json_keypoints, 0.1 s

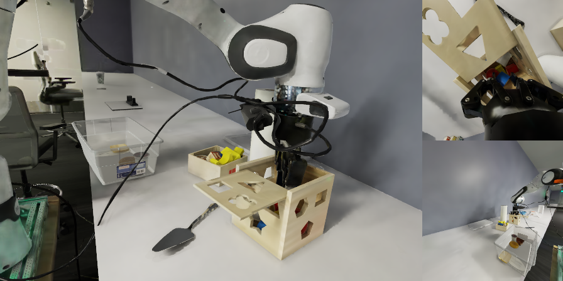R 570 -254 95, 0 0 -100, 45 90 1, 46. Camera 209 -628 359, 42 85 -31, 90 -43 5
{"arm": {"points": [569.7, -254.8, 215.1, 555.4, -284.0, 95.0, 585.0, -224.6, 95.3]}}

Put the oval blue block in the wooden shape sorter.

{"arm": {"points": [567.3, -254.2, 213.0, 561.0, -266.5, 93.0, 573.3, -241.9, 93.0]}}
